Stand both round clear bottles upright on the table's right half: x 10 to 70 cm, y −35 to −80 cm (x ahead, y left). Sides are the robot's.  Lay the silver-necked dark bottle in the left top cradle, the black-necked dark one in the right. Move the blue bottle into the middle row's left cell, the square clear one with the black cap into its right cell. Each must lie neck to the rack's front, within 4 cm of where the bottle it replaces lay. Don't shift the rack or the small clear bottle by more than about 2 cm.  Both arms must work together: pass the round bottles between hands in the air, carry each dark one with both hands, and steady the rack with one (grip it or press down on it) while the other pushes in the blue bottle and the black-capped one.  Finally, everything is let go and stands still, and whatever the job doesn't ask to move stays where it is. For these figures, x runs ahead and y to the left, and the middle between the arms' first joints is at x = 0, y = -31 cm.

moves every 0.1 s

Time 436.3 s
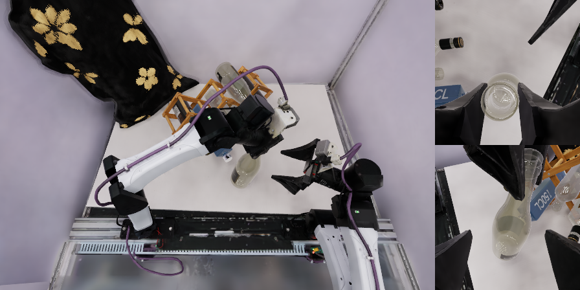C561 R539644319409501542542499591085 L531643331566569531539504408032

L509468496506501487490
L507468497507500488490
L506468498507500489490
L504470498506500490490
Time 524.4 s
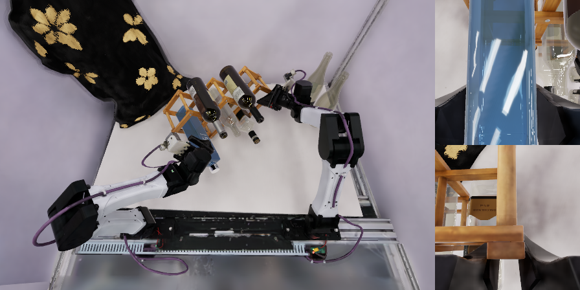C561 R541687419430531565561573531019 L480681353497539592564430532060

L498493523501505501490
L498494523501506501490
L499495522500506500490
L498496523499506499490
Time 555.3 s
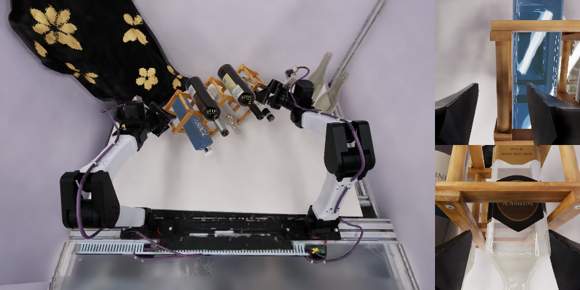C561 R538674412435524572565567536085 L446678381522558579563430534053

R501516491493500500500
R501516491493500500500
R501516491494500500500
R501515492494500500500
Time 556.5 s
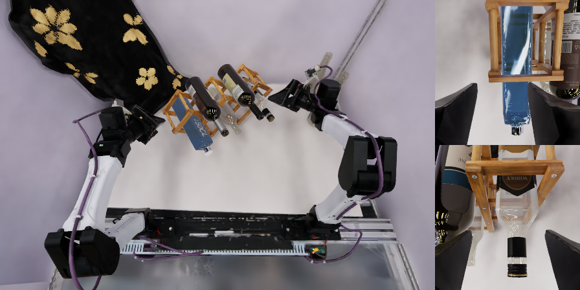C561 R552665401434525571564568535085 L441661364520553583562428531054

R519501485496500499500 L501513491493503500500
R509509491495499499500 L502512494495503500500
R502513495495499500500 L501510496496503500500
R502513497495499500500 L501508497496502500500
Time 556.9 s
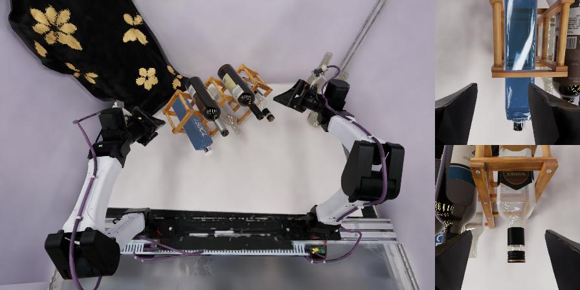C561 R557662398434525571564568535085 L441662362521555581562428533054

R502512498496500500500 L500508497497502500500
R502511499496500500500 L500506498
R502510499497500500500 L500503499
R502509500
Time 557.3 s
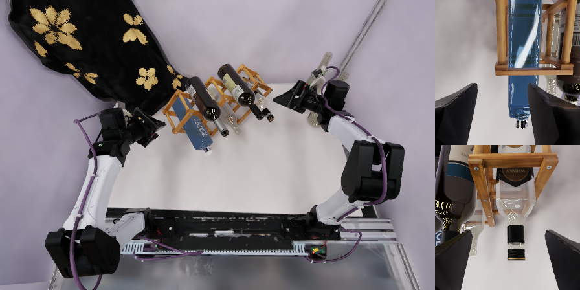C561 R557663398434527570564569534085 L441663361522557579562429533054

R502508501
R502507501
R501506501
R501505501
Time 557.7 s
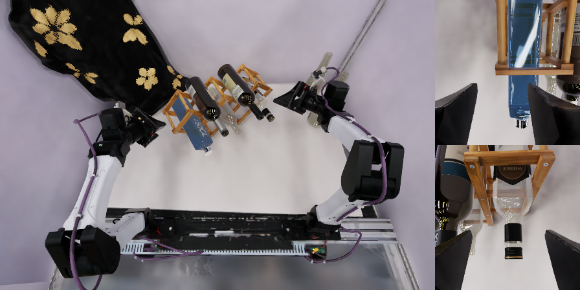C561 R557665398434527570564569533085 L441664361522557579562429533054

R500502501
hold
hold
hold
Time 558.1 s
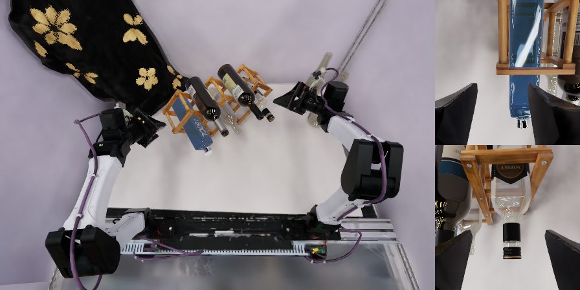C561 R557665398434528570564569533085 L441664361522557579562429533054

hold
hold
hold
hold
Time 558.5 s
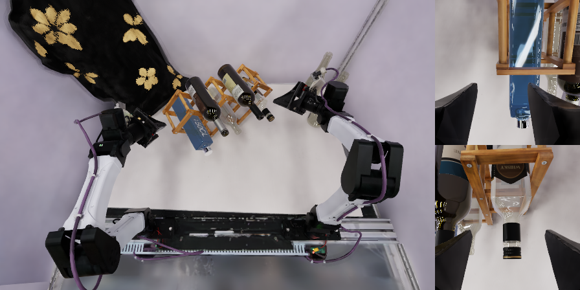C561 R557665398434528570564569533085 L441664361522557579562429533054

hold
hold
hold
hold
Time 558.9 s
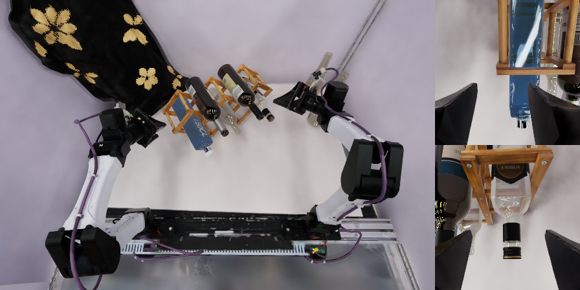C561 R557665398434528570564569533085 L441664361522557579562429533054

hold
hold
hold
hold
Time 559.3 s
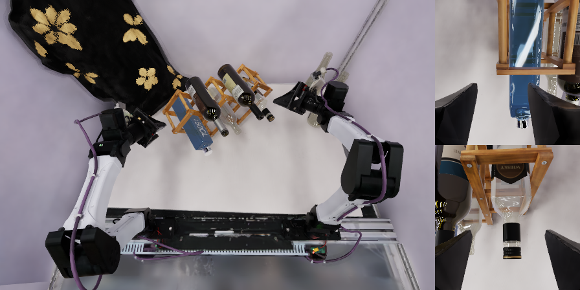C561 R557665398434528570564569533085 L441664361522557579562429533054

done
